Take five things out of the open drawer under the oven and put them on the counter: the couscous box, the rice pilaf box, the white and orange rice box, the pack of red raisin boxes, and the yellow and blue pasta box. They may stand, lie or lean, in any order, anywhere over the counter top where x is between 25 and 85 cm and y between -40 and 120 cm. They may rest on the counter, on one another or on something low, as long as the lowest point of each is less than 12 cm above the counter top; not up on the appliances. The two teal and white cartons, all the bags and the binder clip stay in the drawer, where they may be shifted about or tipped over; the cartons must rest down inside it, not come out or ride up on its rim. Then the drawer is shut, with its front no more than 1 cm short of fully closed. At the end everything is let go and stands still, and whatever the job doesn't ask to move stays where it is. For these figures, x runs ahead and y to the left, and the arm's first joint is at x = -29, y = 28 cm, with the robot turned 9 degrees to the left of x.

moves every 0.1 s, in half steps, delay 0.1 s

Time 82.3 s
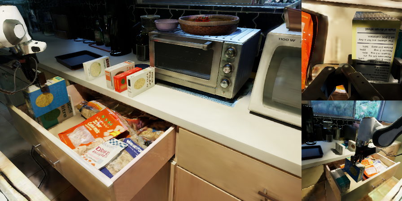C529 R371599456505600506417501556058e377470351

R500506500
R499504504
R500502506
R498502506
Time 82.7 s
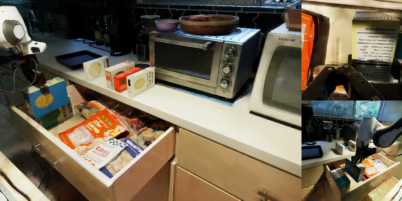C529 R371600455505600505418501557058e377470351

R498502506
R498502506
R498502506
R498502506
R505474524
R512448545
R521418564502502501490
R526400574
R529394579498504501490
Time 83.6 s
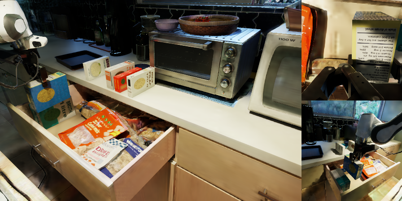C529 R372593461505600507418500557058e377470351

R531396582496504501490
R532416584495504503490
R535438587495504503490
R535462581493504502490
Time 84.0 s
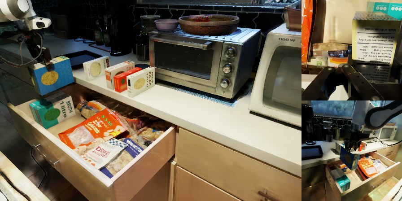C529 R377577472505599509419499558058e378471352

R540482584494504500490
R547494591494502498490
R547500589495502496490
R552508592493502496490
